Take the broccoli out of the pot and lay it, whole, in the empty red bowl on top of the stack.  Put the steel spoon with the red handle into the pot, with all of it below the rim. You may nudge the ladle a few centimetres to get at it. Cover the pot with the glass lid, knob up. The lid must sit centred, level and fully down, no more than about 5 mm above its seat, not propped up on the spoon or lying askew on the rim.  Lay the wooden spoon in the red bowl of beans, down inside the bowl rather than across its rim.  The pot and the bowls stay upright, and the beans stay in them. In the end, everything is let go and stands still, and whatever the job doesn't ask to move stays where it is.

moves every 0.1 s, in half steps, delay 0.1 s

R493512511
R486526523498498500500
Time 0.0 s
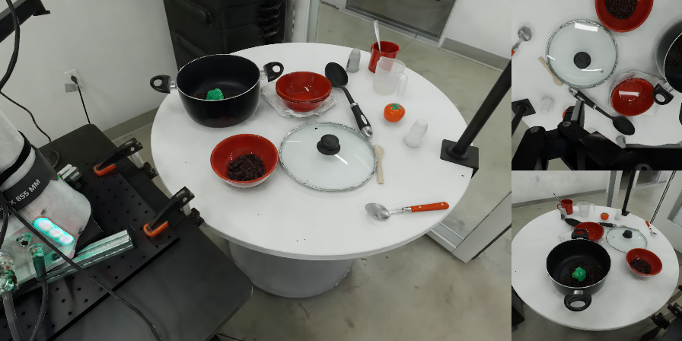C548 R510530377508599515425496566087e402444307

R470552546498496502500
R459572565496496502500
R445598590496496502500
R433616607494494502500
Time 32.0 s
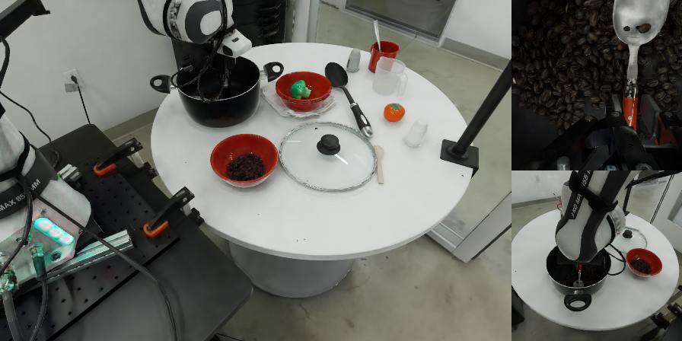C548 R474638445500600500490500599033e435484384

R498428496498500500540
R497400492498500502532
R498368480496500502522
R500344472494500502513
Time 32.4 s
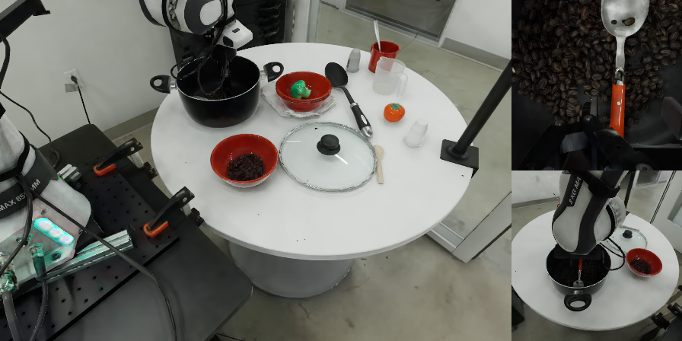C548 R475631448501600502490498599066e434480381

R516354451494496502500
R533372432494492502500
R566416403494484500500
R592452381492478499500
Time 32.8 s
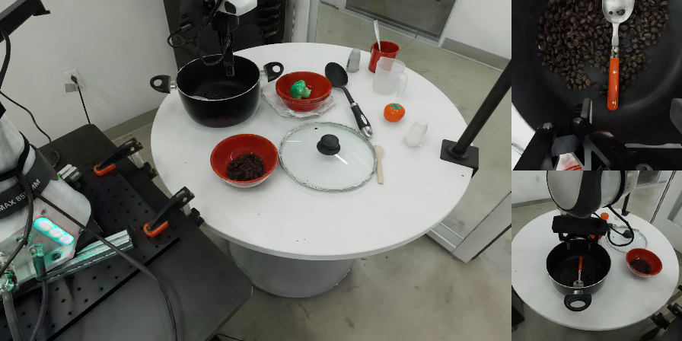C548 R480609444500600503488497599075e432468371

R617484363492474499500
R630500356492472499500
R636506356494472500500
R637508362494470500500
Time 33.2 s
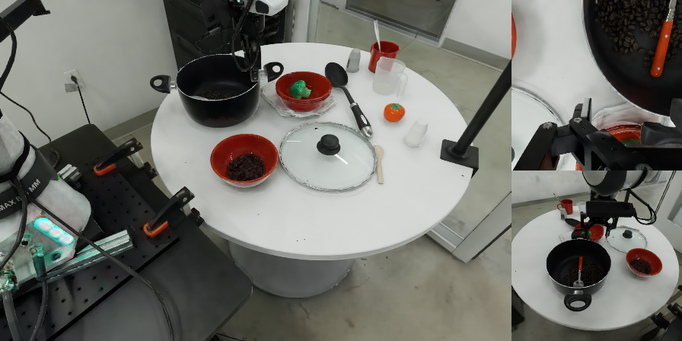C548 R500608425500600501476499597075e439464364

R636508370496470500500
R636510376496470500500
R635514384496470500500
R637518394498470500500
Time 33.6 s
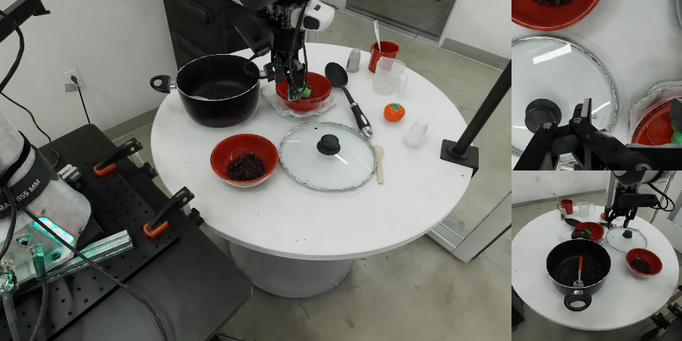C548 R520608405500600501463499593075e448465357

R621520409496474500500
R608520424496478502500
R582518446496482502500
R563516463496484504500
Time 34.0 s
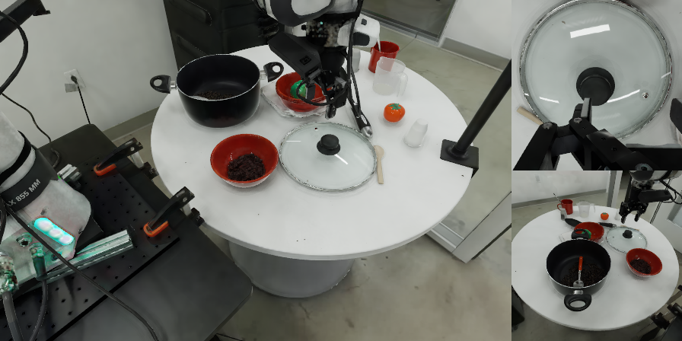C548 R535610392501600501454499589075e455468353

R542512479496488504500
R527510488496492504500
R516508495496494504500
R510506499496496504500
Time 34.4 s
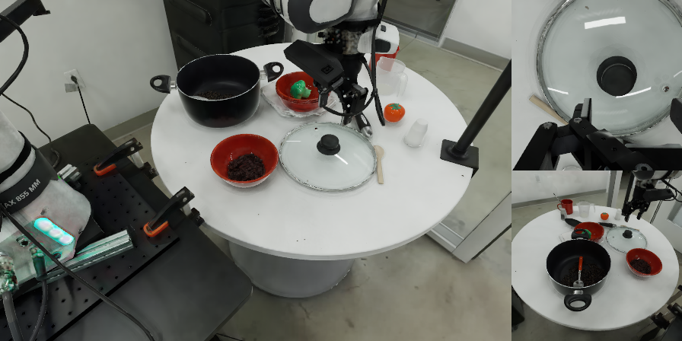C548 R541611388501600502450499587075e459470351

R508506499496498504500
R508506497
R506506494
R508506495
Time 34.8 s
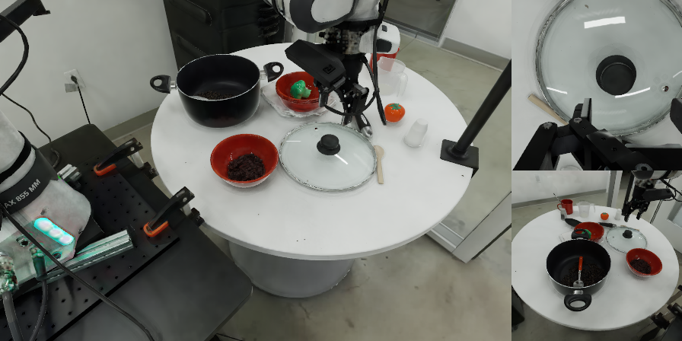C548 R542611388500600501449499586075e459471351

R506504496
R504502498
hold
hold
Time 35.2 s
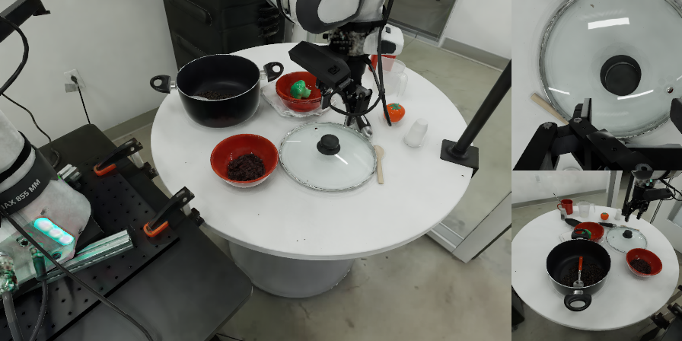C548 R543612387499600500448500586075e460471351

hold
hold
hold
hold
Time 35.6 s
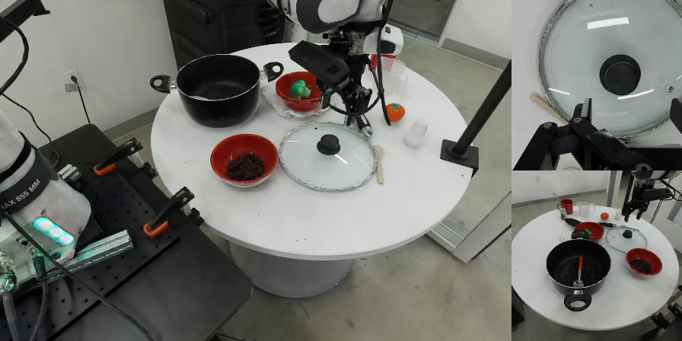C548 R543612388499600500449500586075e461472352

hold
R498516500
R496536500
R496560498
R500580500
R506582502
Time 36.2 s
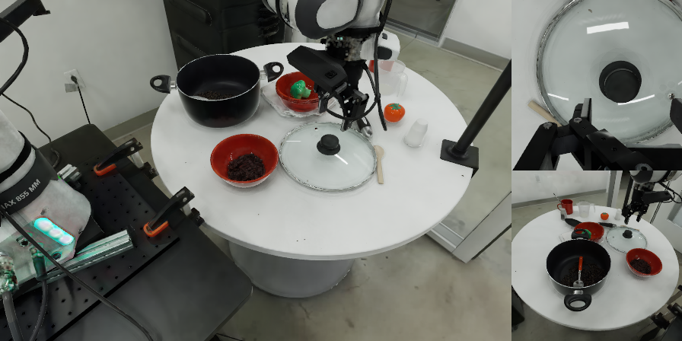C548 R541616387498600499449500586075e462473352

R512578505
R513564507504500494500
R515550507504500494500
R515538507504500494500
